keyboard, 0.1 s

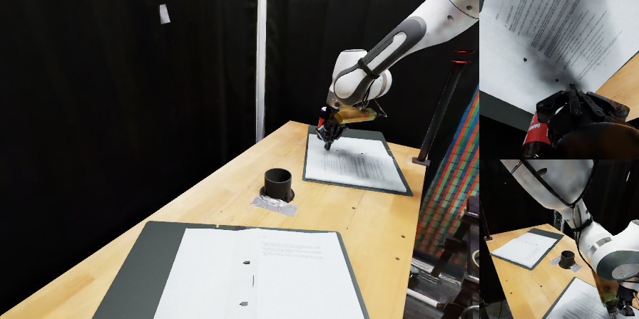R 334 441 873, -5 100 8, -95 -2 -31, 1. Camera 474, 0 50 87, 100 1 0

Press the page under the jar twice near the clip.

> f1 w1 x1
